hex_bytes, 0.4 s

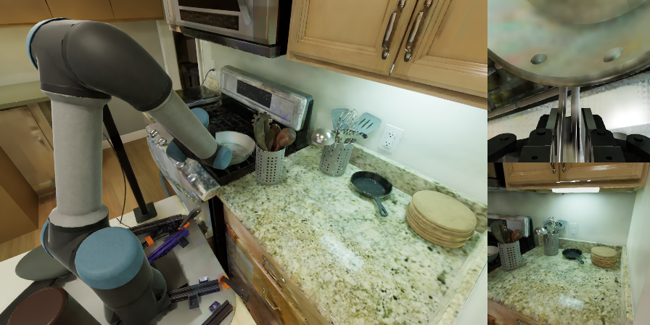R -229 568 883, -25 79 56, 6 59 -81, 15. Camera 664, 0 59 80, 100 0 0

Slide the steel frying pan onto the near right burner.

7B98377FD7E67ED7E3FFF
